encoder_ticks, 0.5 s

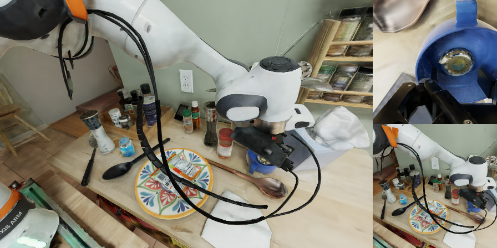R joints -25 48 -26 -88 42 144 -47, 536 -545 36, 24 -13 -96, 45 89 0, 57. Camera 106 -493 449, 68 43 -59, 48 -87 -8
1765,2597,1756,1045,2523,3683,1514,57

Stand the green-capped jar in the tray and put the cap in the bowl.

1866,2370,1656,828,2426,3640,1551,57
